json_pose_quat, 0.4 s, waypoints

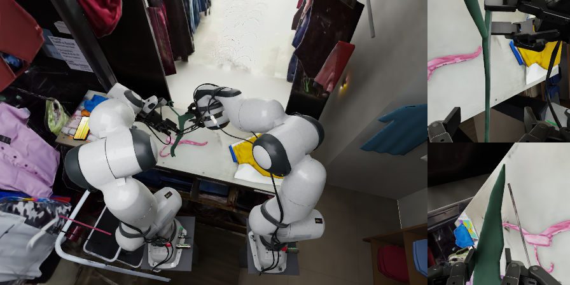R 548 163 196, 32 70 -64, -59 -38 -71, 41. L 432 223 206, -14 -66 -74, -29 -69 66, 85. Camera -171 -3 1184, 50 3 -87, 3 -100 -1
{"right": {"position": [0.548, 0.163, 0.196], "rotation": [0.424, -0.832, 0.358, -0.010], "gripper": 0.041}, "left": {"position": [0.432, 0.223, 0.206], "rotation": [0.360, 0.919, -0.164, -0.011], "gripper": 0.085}}

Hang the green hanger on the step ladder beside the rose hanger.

{"right": {"position": [0.550, 0.166, 0.194], "rotation": [0.425, -0.831, 0.360, -0.008], "gripper": 0.002}, "left": {"position": [0.433, 0.215, 0.187], "rotation": [0.346, 0.923, -0.165, 0.002], "gripper": 0.084}}
